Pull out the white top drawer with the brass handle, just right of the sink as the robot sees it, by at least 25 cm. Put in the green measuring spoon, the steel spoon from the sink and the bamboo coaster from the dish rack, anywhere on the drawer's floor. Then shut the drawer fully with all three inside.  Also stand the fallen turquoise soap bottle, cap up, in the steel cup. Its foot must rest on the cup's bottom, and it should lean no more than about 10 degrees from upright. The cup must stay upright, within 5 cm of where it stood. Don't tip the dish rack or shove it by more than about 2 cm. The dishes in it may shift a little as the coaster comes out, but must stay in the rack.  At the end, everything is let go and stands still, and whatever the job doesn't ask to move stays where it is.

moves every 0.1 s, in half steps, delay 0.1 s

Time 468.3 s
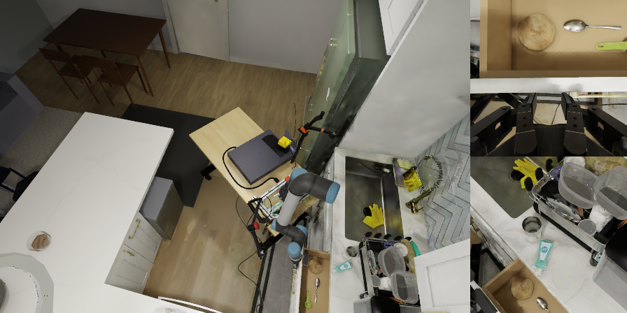C557 R607952331526596494477500403035

R539500491499500492500
R537500490499500492500
R530500493499500494500
R532500491498500493500
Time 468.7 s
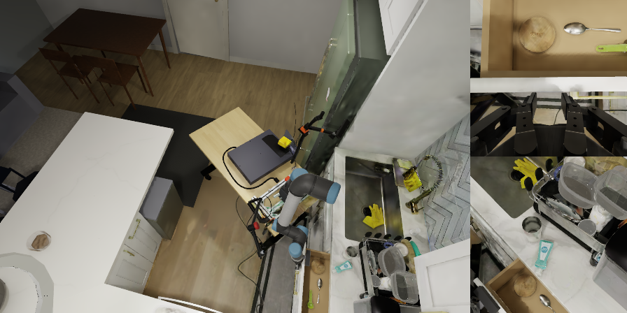C557 R612952330529595493477500403035

R532500491498500493500
R534500491498498493500
R534500491498498493500
R537500490498498493500
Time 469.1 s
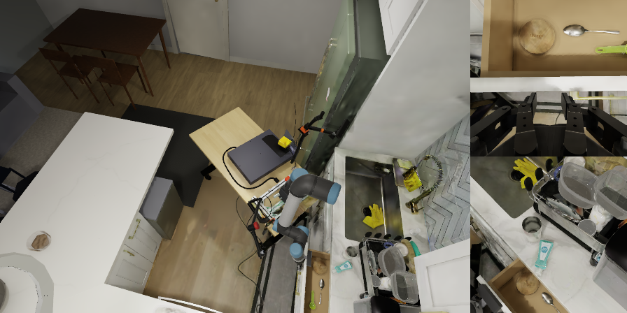C557 R614952329532595493477500403035

R537500490499500492500
R537500490499500492500
R537500490499500492500
R537500490499500492500
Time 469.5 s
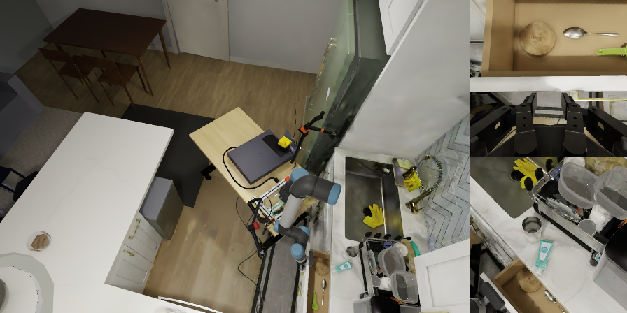C557 R618952329535594492477500403035

R537500490498500493500
R532500491498500493500
R532500491498498493500
R532500491498498493500
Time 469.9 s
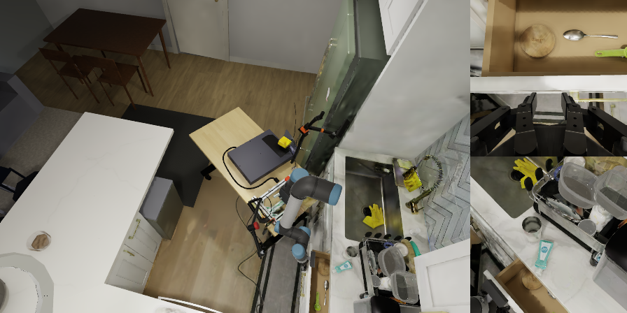C557 R622952328537592491477500403035

R533500489498498493500
R536498489498500493500
R536498489498500493500
R537498490498500493500
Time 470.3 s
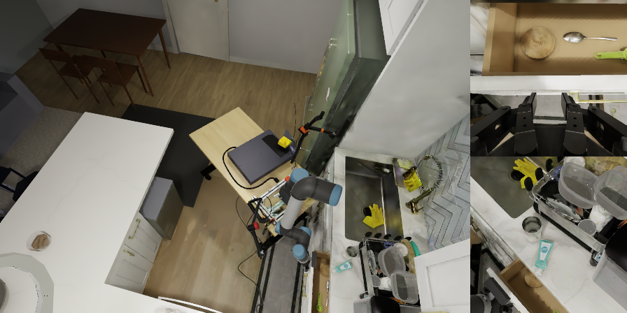C557 R625952327540591491477500403035

R537498490498500493500
R538500489499500492500
R538500489499498492500
R537500487499498492500
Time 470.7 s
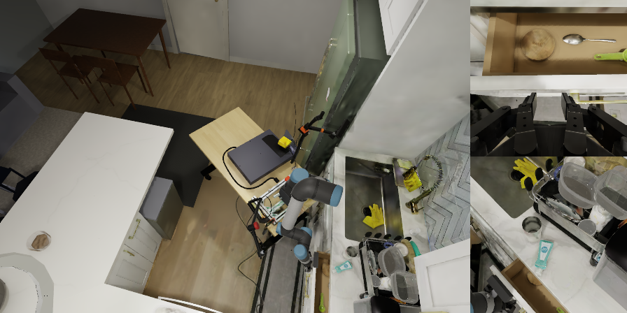C557 R629952326543590490477500403035

R530498490498498493500
R530498490498500493500
R532498491498500493500
R533498489498500493500
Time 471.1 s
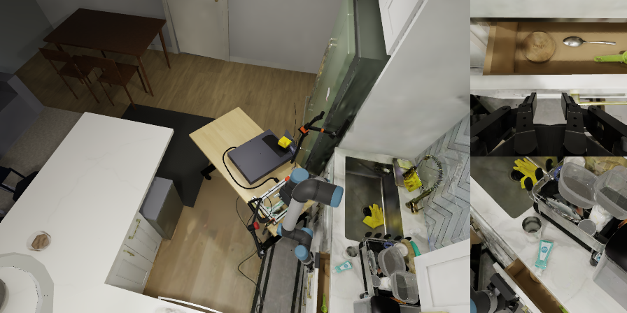C557 R633952325545589490477500403035

R536498489498500493500
R537498487498500493500
R538498489498500493500
R538498489498498493500
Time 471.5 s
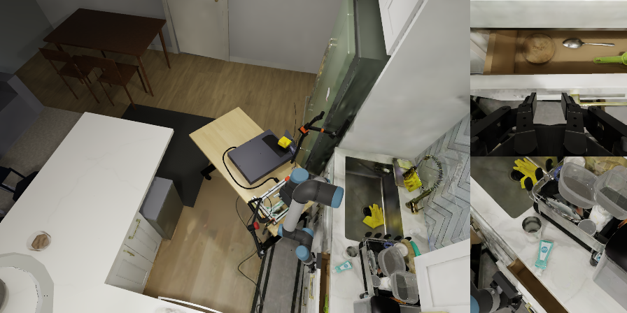C557 R637952324548587489477500403035

R538498489498498493500
R537498487498498493500
R537498487499500492500
R533498489498500493500
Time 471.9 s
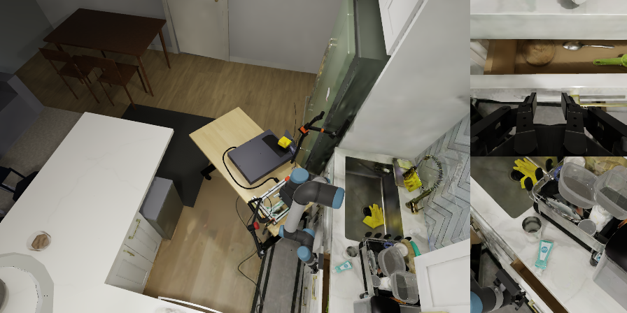C557 R641953324550586489477500403035

R533498489498500493500
R533498489498500493500
R533498489498500493500
R536498489499498494500
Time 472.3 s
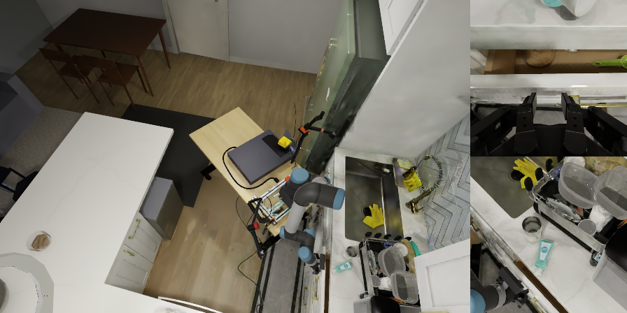C557 R644953323553584488477501403035

R536498489499498494500
R536498489
R537498487496500495500
R537498487496500495500
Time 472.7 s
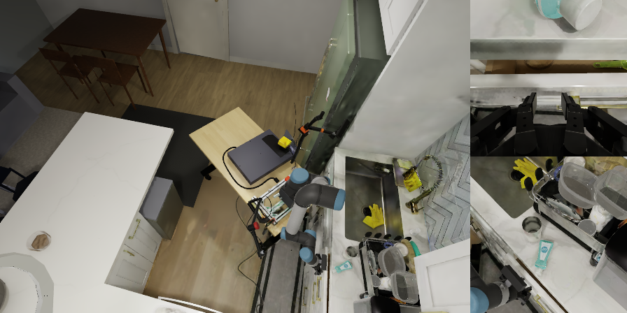C557 R648953322555583488477501403035

R538498489496500495500
R538498489498500493500
R533498489
R526498492
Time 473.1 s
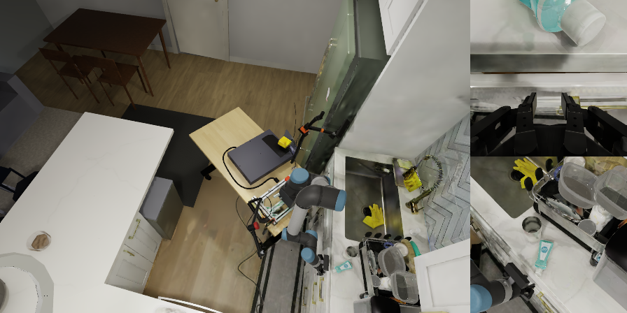C557 R652953321556582487477500403035

R520498493
R515498494
R512498494
R511498496
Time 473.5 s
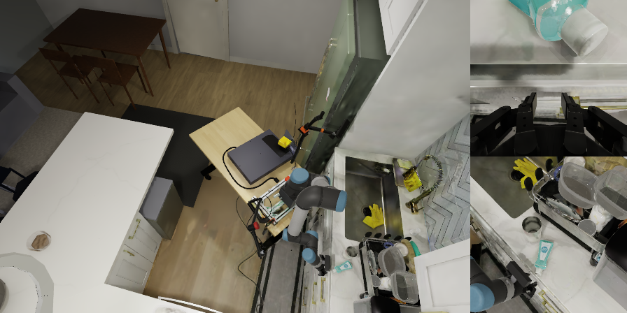C557 R654953320557581487477501403035

R511498496
R511498496
R511498496
R511498496
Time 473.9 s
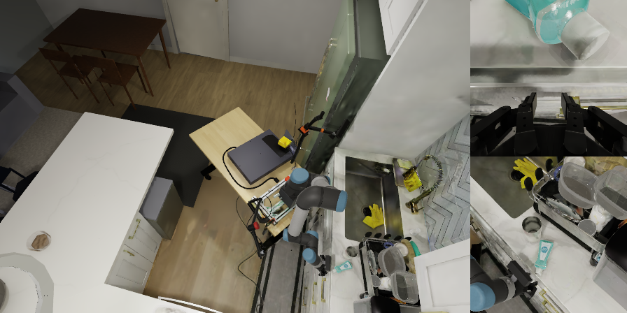C557 R655953320557581487477501403035

R511498496
R511498496
R500500500
hold
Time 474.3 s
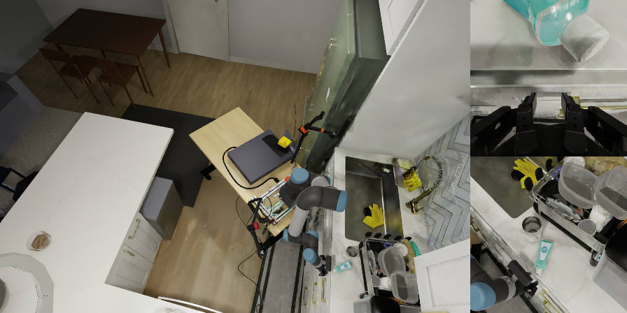C557 R655953320557581487477501403036

R499500502
hold
R488486503
R475474506
R454432511
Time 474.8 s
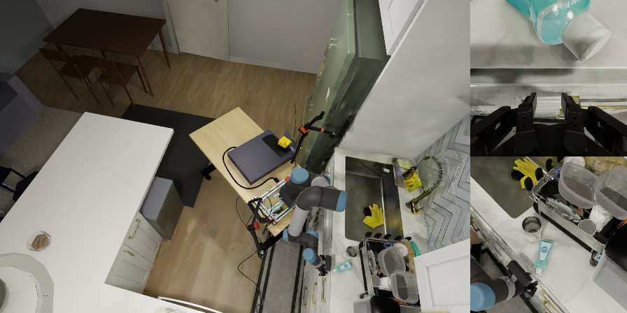C557 R654952320558581487477500403036

R438392513
R436358515
R440334513
R457366511
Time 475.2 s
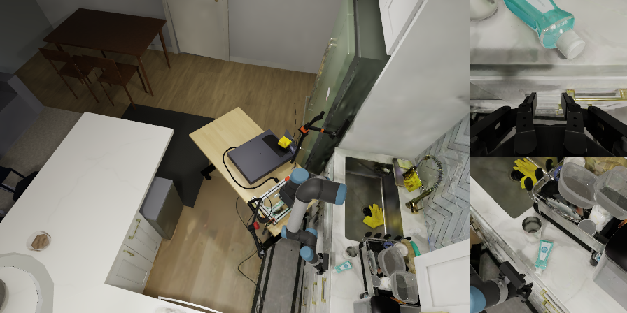C557 R647940322558581487477501403036

R474406508
R485444506
R493470502
R497484500
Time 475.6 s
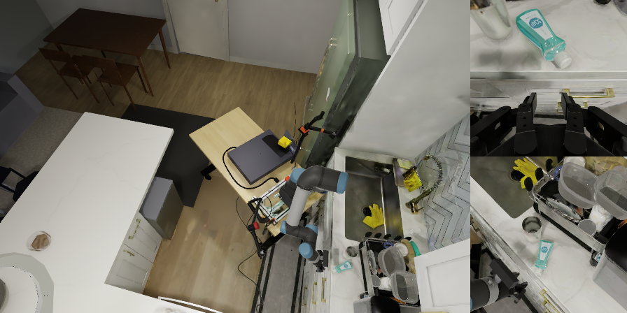C557 R644929323558581487477501403036

R497492500
R498494499
hold
hold
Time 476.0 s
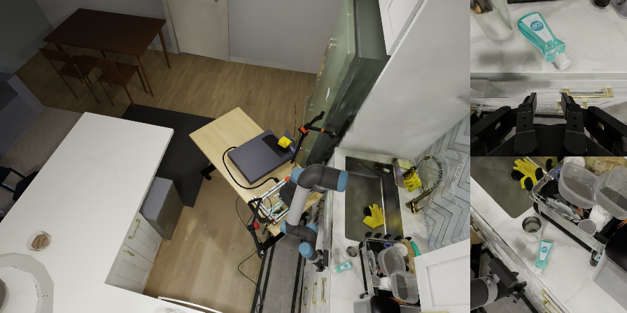C557 R644928323558581487477501403036

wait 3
R500502497
R501504496501496498500
R500506490504490495500
R502506484506482492500
R503506480507474488500
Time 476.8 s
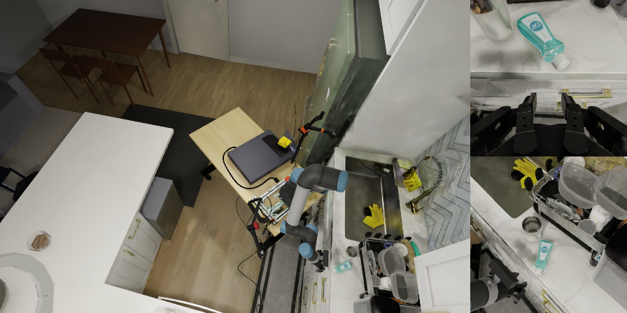C557 R644928322558580488479501402036

R504504475509466484500
R504500471508462479500
R505494469509458474500
R507488468507456470500
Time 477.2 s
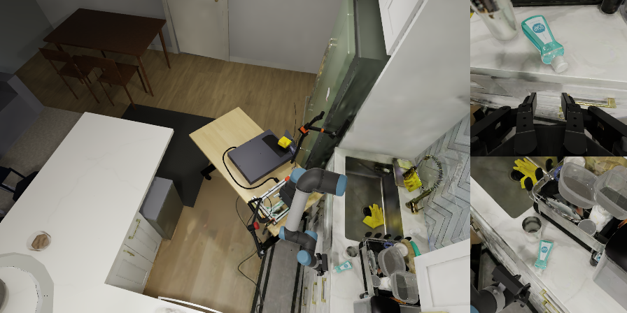C557 R644928319564577498492505400036

R507480468508456466500
R507474468505456464500
R507466468504460461500
R507460468503462460500
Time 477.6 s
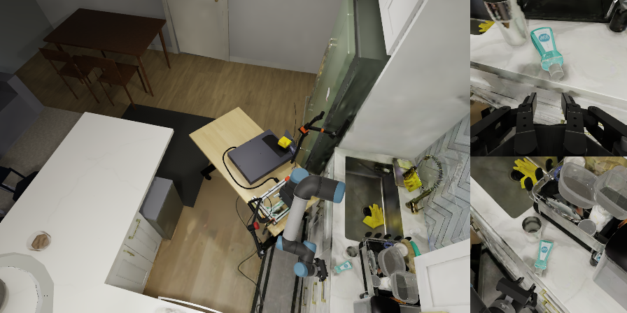C557 R645926315572568513511507401036

R505456469503468460500
R506454472501472461500
R504454475500476463500
R504458478499480467500
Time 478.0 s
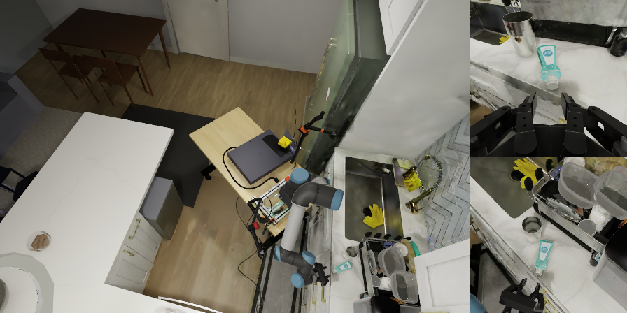C557 R646920311580554526528504404036

R503464482500486473500
R502474487500490480500
R502484491500494487500
R501492496500498493500
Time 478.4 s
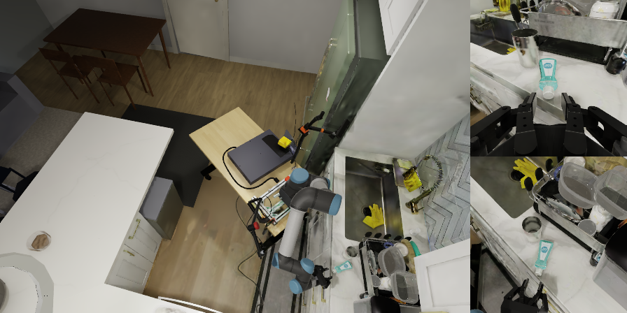C557 R646916309583546530534501406036

hold
hold
hold
hold
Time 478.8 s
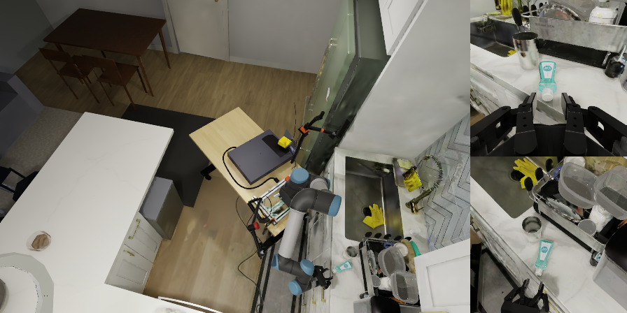C557 R646915308584544531534500406036

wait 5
R527526510
R576570532
R601592545
R592582541
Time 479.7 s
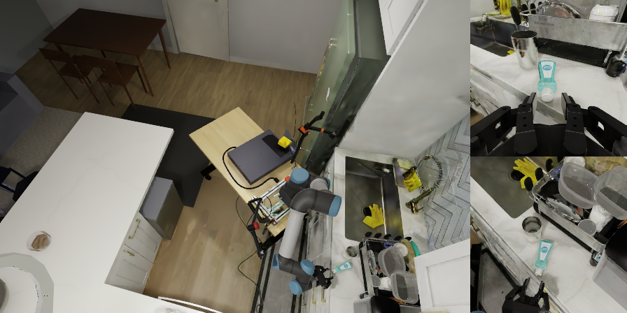C557 R650920310584544531534500406036

R568558533
R540534520
R523516512
R512508507
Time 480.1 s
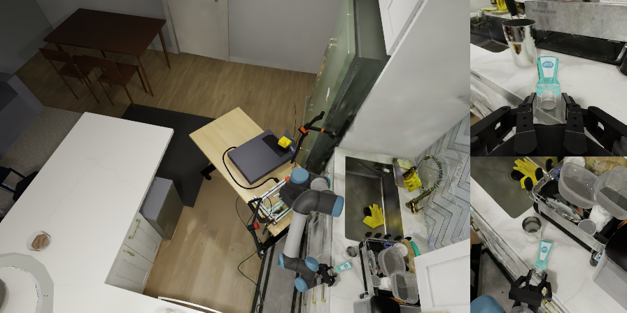C557 R657926313584544530534500406036

R508504506
R505502504
R503502502
hold
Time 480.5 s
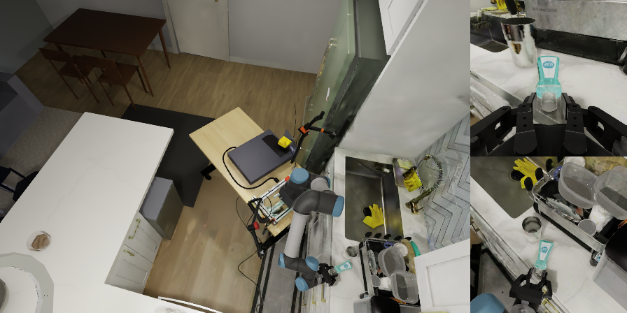C557 R659927314584544531534500406036

hold
hold
hold
R498498499500498500464
R498498499500498500464
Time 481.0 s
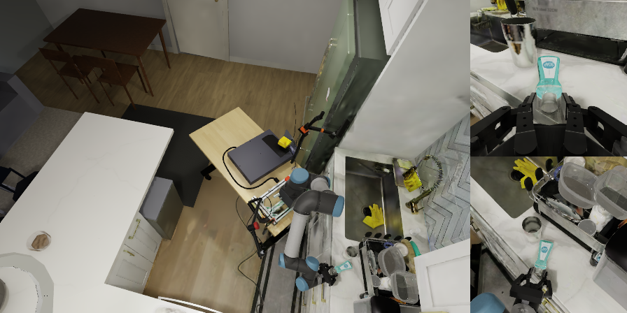C557 R659927314584544531534500406036

R498498499500498500464
hold
R498498499500500500478
R500500500498500499479
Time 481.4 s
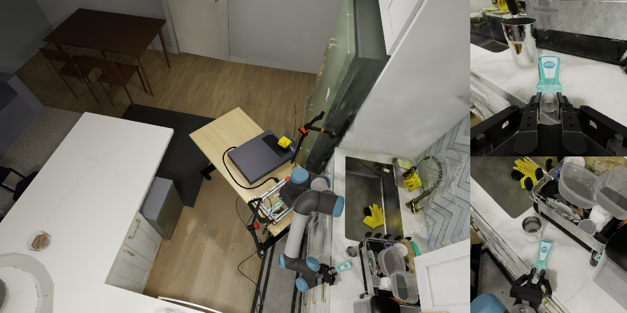C557 R659927314584544532535501406021

R500500500500500500479
R500500500500500500479
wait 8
R500498500
R500496500
R499476494
R498458489
R499414484
R500378480
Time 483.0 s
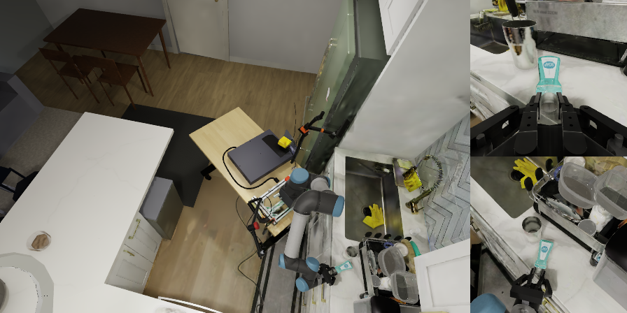C557 R659925314584544532535501406021

R514348491494500511490
R525332504491500518490
R540324520487500528490
R534364521489500524490
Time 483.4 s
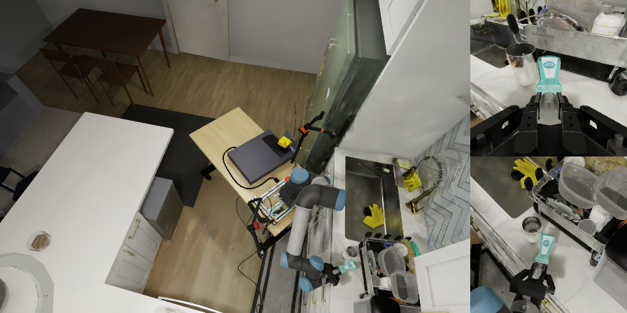C557 R660909312583547531535501406021

R543364529487500528490
R542388534483496532490
R543398539477494538490
R539422541473490543490
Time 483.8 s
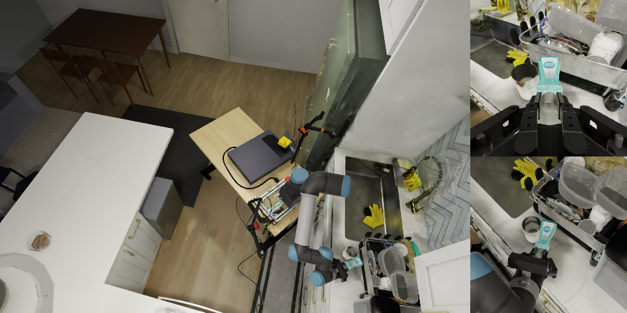C557 R664893315576558529535500406021

R535444541471488543490
R526462532473488537490
R525474531473486537490
R522478531471486539490
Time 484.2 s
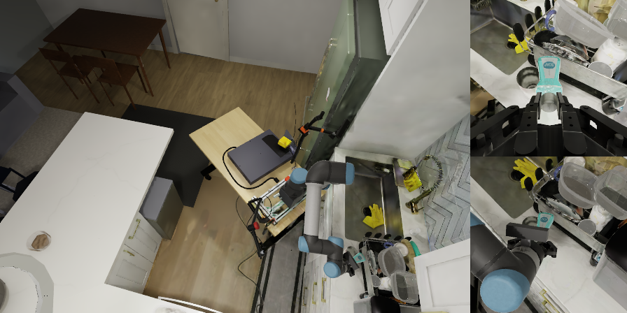C557 R669885320564573525540496408021

R520482527475488534490
R519482529474486535490
R520482530473486537490
R518484526476488532490
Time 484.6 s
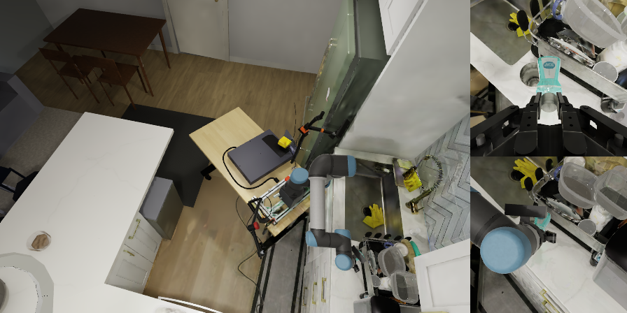C557 R671883323550584520546493411021

R520482527475486534490
R521482528473486537490
R518484526476486532490
R520482527474486535490
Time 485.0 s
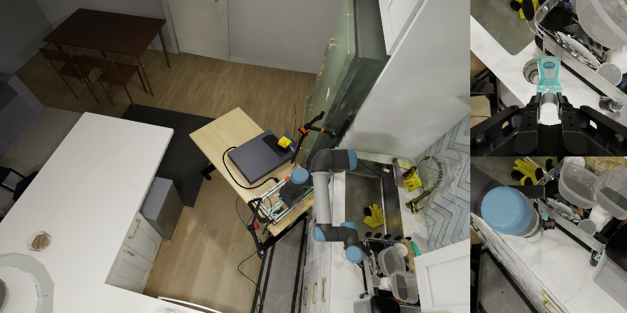C557 R674881326535593512553491416021

R520480530473486537490
R518482526476488532490
R520482527472486534490
R520480527472486534490
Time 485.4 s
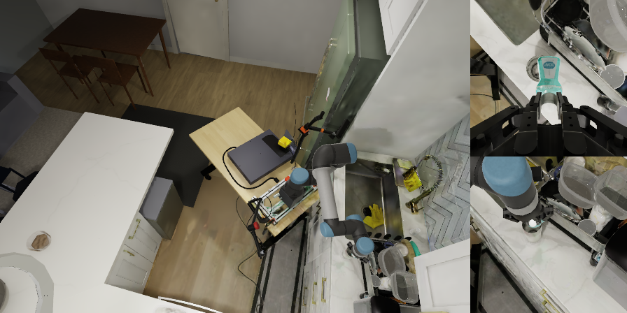C557 R676879329520598504559491420021

R518482526475486531490
R518482526475486534490
R518482526476488532490
R516482525476488532490
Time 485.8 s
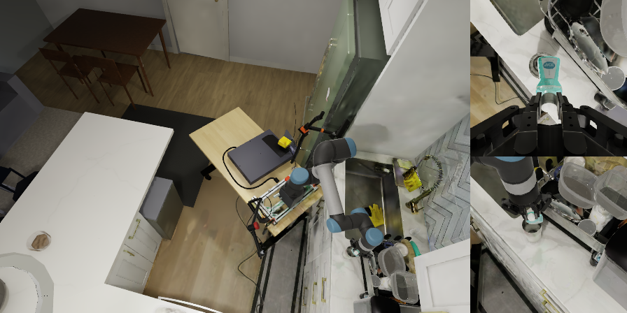C557 R678877332508600495564491424021

R513486520481490526490
R513486520482490524490
R511486518483490522490
R511488518484492521490
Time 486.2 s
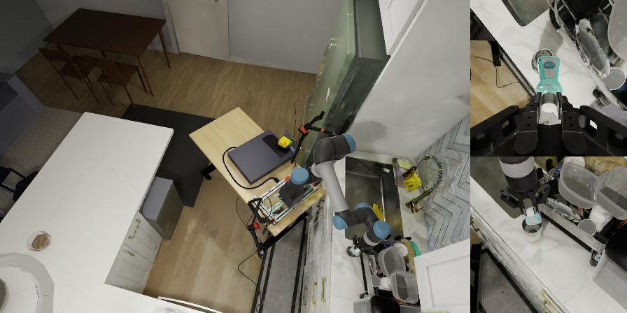C557 R680876335496599486569493428021

R511488518484492521490
R511488516484492518490
R511488516485492516490
R509490514486494515490
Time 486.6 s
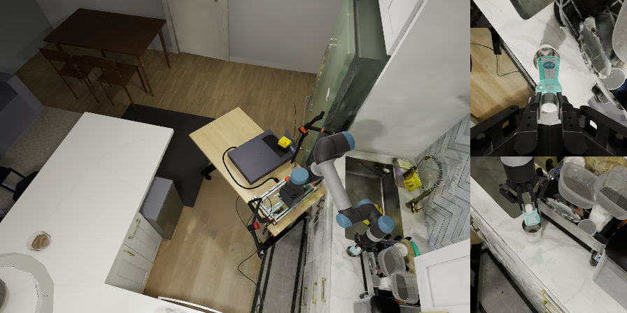C557 R681874336488597480572495431021

R508490513489494514490
R506492512489494514490
R506492512490496513490
R506492509492496511490
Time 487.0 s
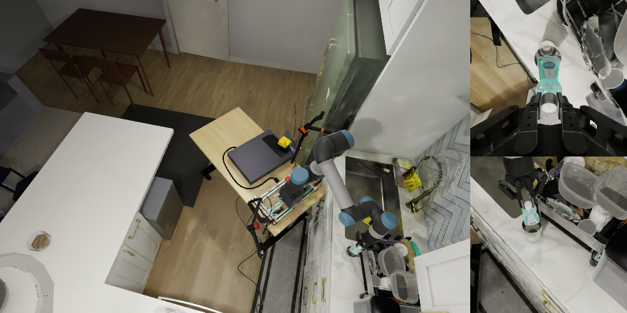C557 R682873338483596476574496433021

R506492509492496511490
R504494508493496510490
R504494508492496507490
R504494508492496507490
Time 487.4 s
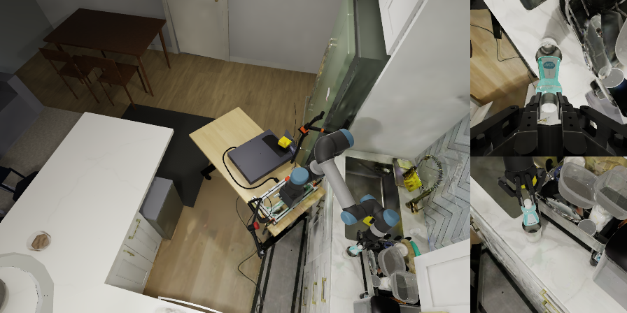C557 R683873338479594472575497434021

R502496507494498505490
R502496507495498506490
R502496507495498506490
R502496507495498506490
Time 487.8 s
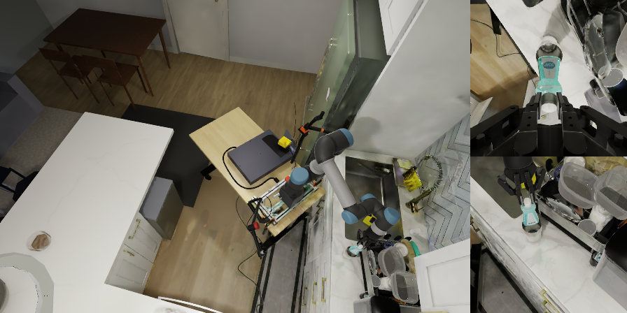C557 R683872339477593470576497435021

R504496508495496506490
R504496508494496508490
R504496508494496508490
R504496508494496508490
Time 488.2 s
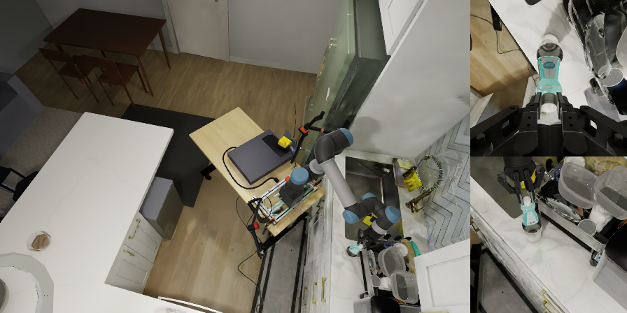C557 R684872340475591468577498436021

R504496505496498505490
R502498504
hold
hold
